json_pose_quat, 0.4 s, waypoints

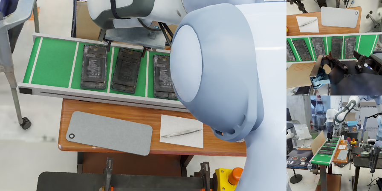R 621 79 167, 3 3 -100, 15 99 4, 88. Camera 1 200 893, 54 -18 -82, -9 -98 15
{"arm": {"position": [0.621, 0.079, 0.167], "rotation": [0.012, 0.074, 0.997, 0.017], "gripper": 0.088}}

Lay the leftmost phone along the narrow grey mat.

{"arm": {"position": [0.668, 0.159, 0.083], "rotation": [0.000, 0.036, 0.999, -0.002]}}
